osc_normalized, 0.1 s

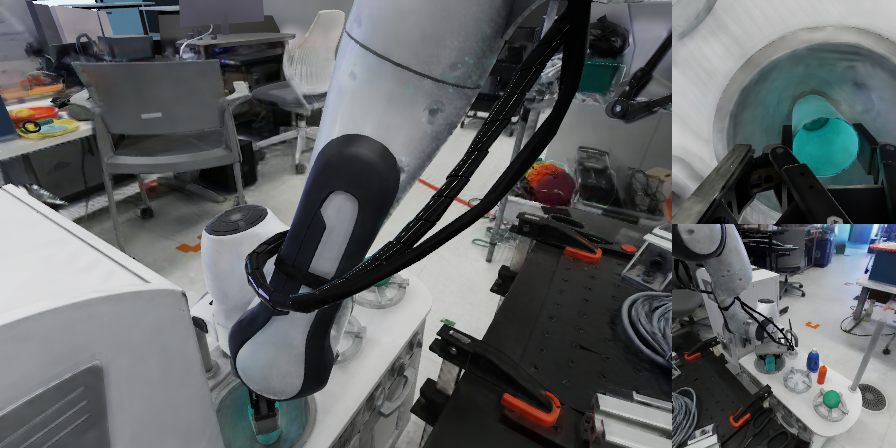R 590 181 2, 0 0 -100, -82 58 0, 49. Camera 274 401 558, 54 -67 -52, -78 -63 0

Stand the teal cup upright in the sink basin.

[0.000, 0.000, 0.000, 0.000, 0.000, 0.000, 0.65]
